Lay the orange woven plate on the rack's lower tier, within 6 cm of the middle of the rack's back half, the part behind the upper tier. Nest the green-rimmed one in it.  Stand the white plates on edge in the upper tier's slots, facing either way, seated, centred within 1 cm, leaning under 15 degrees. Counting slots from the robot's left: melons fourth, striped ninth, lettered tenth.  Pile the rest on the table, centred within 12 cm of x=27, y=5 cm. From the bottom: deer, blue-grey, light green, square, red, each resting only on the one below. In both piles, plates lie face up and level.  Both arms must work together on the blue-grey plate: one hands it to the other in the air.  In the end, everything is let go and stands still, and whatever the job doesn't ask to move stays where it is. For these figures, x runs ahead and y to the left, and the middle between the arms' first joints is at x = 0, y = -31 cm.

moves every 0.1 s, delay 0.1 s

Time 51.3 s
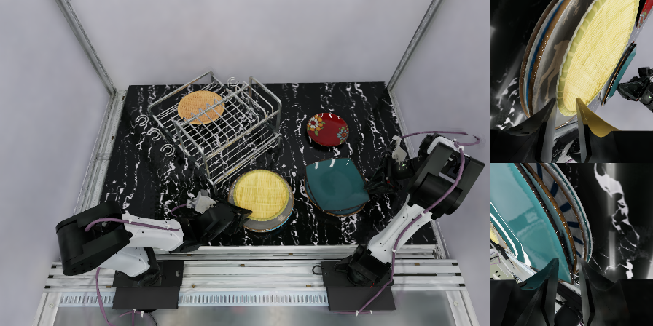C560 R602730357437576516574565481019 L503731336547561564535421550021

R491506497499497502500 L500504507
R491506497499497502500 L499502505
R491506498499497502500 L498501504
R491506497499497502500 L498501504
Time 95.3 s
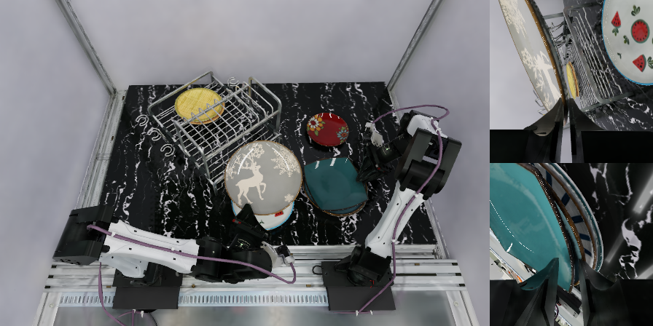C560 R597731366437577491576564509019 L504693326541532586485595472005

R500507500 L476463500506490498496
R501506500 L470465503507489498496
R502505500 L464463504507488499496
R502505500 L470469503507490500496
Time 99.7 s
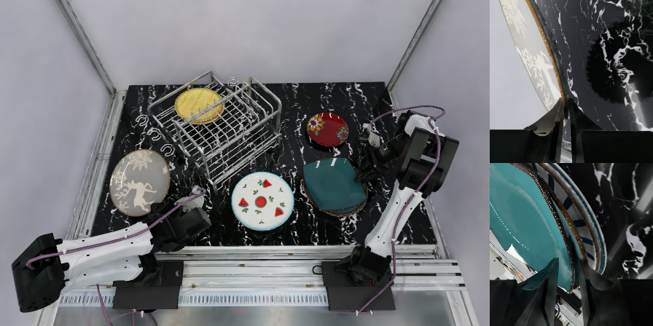C560 R596732366436576489576565508019 L432719339464544582554582480005

R502503500 L483516490491497509496
R502503500 L484513490491497510496
R502503500 L484511490491498510496
R502503500 L483509489491498510496
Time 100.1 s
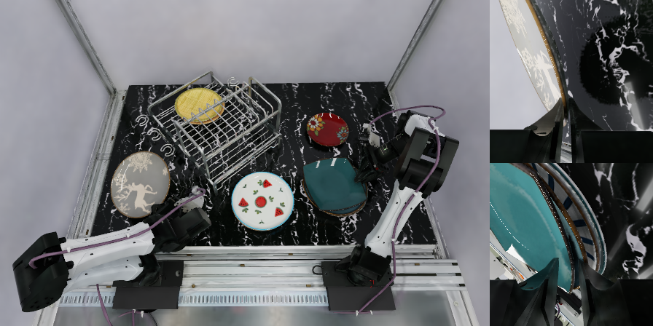C560 R596732366436576489576565508019 L432721339463545581555581480005

R502503500 L483508489491498510496
R502503500 L483508489491498511496
R502503500 L483508489491498511496
R502503500 L483508489492498511496
R502503500 L483508489492498511496
R502503500 L483508489492498511496
R502503500 L483508489492498511496
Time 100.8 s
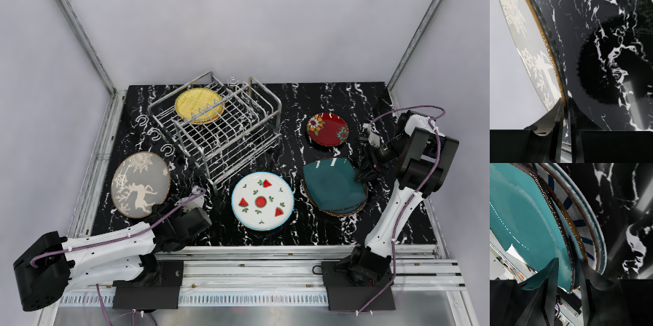C560 R596732366436576489576565508019 L432721339463546581555581479005

R502503500 L483507489492499511496
R502503500 L483507489492499511496
R502503500 L483507489492499511496
R502503500 L483508489491498511496
R502503500 L483508489492498511496
R502503500 L483507489492499511496
R502503500 L483507489492499511496
R502503500 L483507489492499511496
R502503500 L483507489491499511496
R502503500 L483507489492498511496
R502503500 L483507489492499511496
R502503500 L483507489491499511496
R502503500 L483507489492499511496
R502503500 L483507489491499511496
R502503500 L483508489491498511496
R502503500 L483508489491498511496
R502503500 L480514487490500514496
R502503500 L477520485488501515496
R502503500 L473529483486502518496
R502503500 L470533481484504521496
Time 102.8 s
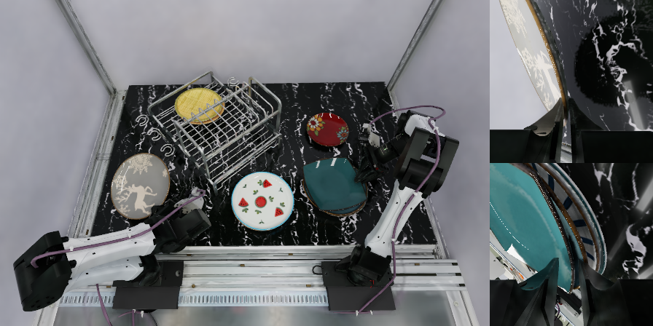C560 R596732366436576489576565508019 L430724338463546581553582478005

R502503500 L471534482484504521496
R502503500 L476525485486503518496
R502503500 L482515488488501515496
R502503500 L486507491491500512496
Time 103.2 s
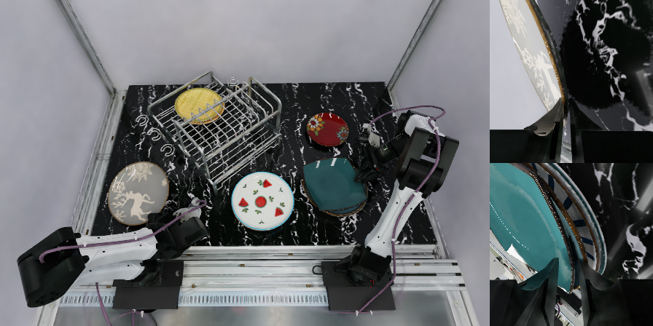C560 R596732366436576489576565508019 L427732336462548579545584470005

R502503500 L485504491492499511496
R502503500 L484503490491499511496
R502503500 L483503490491499511496
R502503500 L483503489491499512496
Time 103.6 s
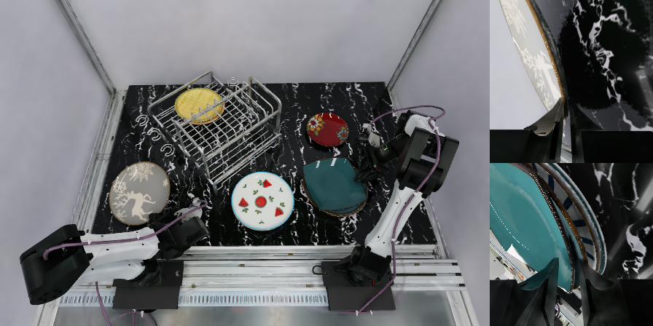C560 R596732366436576489576565508019 L427732336462548579545584470005

R502503500 L483504489491500512496
R502503500 L484504489491500512496
R502503500 L484503489491500511496
R502503500 L483504489491500512496
R502503500 L483504489491500512496
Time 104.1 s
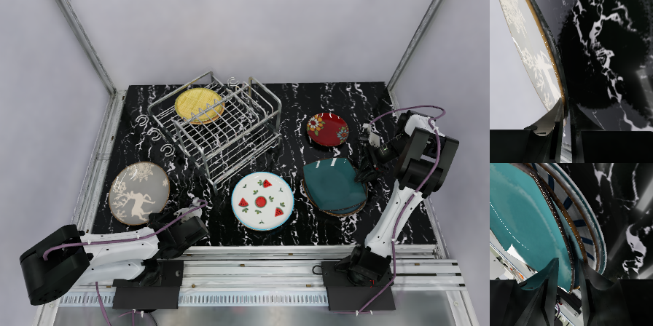C560 R596732366436576489576565508019 L427732336462548579545584470005

R502503500 L483504489491500512496
R502503500 L483504489491499512496
R502503500 L483504489491499512496
R502503500 L483504489491499512496
R502503500 L483504489491499511496
R502503500 L483504489491499511496
R502503500 L483504489492499511496
R502503500 L483504489491499512496
R502503500 L483504489491499512496
R502503500 L483504489491499512496
R502503500 L483503489491499512496
R502503500 L483503489491499512496
R502503500 L483503489492499512496
R500503500 L487507491490497510496
R498503500 L490511493489494508496
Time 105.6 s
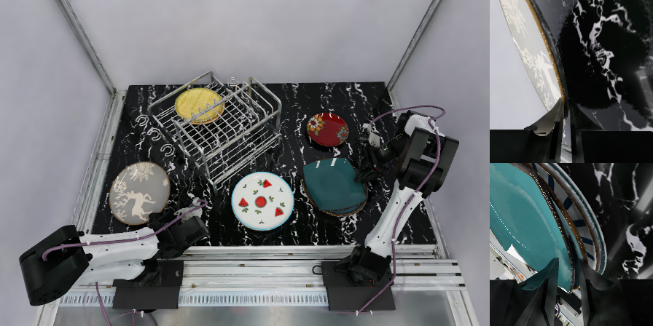C560 R596732366436576489576565508019 L427732336462548579545584470005

R496503499500498499500 L493515495488492509496
R494504499 L496515497488491508496
R495503499 L499511497491492506496
R496502499500498499500 L498509497492493505496
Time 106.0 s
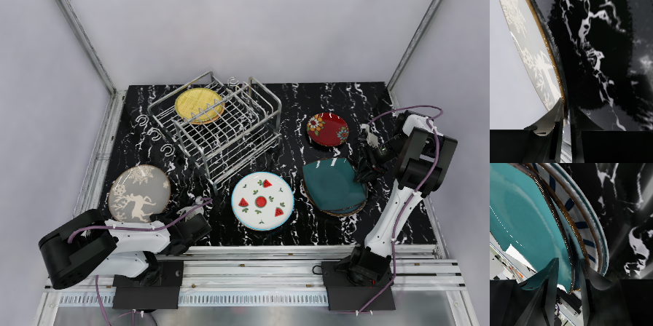C560 R594732365437576488576565510019 L428736337454552572542584466005

R497502499 L495508495493493506496
R495502499 L492509494491492509496
R496502499 L490508492492493509496
R496502499 L491509492492492507496
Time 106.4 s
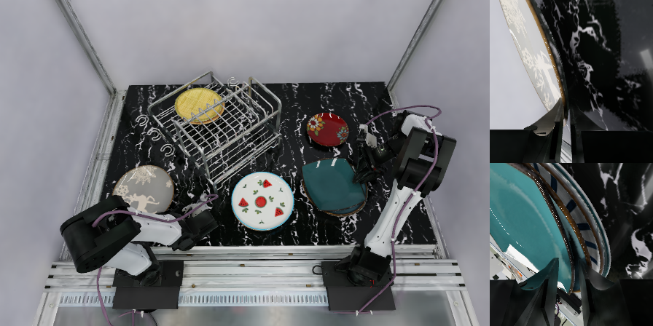C560 R594732365437576487576565510019 L430738338451552570541585466005

R498501499 L491509492493492506496
L491509491492492506496
L491508490493493505496
L490507489493494503496
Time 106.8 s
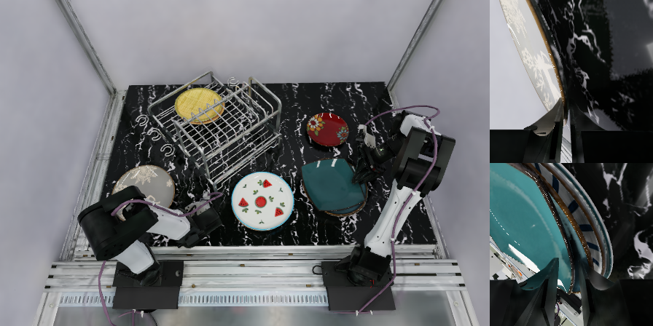C560 R594732365437576486576565510019 L430739340447550568538586466005

L490506488493494502496
L490506488493495502496
L490506488493495502496
L490506488493495503496
L490506487493495503496
L490506488493495503496
L490506487493495503496
